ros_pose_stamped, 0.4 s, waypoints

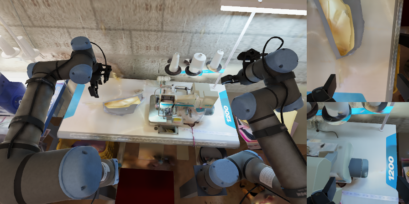R 372 -409 427, 48 0 -88, 1 -100 1, 87. L 424 276 299, 0 1 -100, -100 4 0, 88. Camera -145 7 1018, 56 -4 -82, -3 -100 3
right_pose: {position: {x: 0.3720, y: -0.4087, z: 0.4270}, orientation: {x: 0.969, y: 0.006, z: 0.247, w: 0.002}}
right_gripper: {position: 0.0872}
left_pose: {position: {x: 0.4241, y: 0.2762, z: 0.2995}, orientation: {x: -0.692, y: 0.722, z: 0.002, w: 0.002}}
left_gripper: {position: 0.0876}

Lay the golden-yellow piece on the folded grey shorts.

finished: true
